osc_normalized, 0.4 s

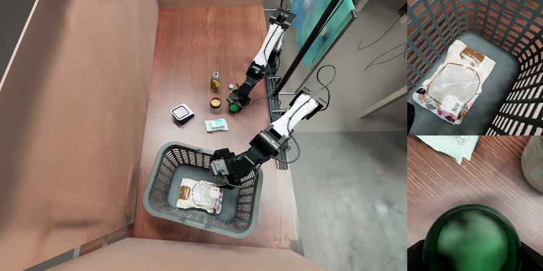R 239 87 32, 38 35 -85, 64 -77 -3, 67. L 368 521 302, 67 21 -71, 35 -94 5, 99. Camera 411 651 1072, 1 -35 -94, -100 0 -1

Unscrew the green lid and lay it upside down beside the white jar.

[0.000, -0.002, -0.001, 0.001, 0.005, -0.003, -0.76, 0.071, 0.205, -0.407, -0.023, 0.280, -0.264, -1.00]
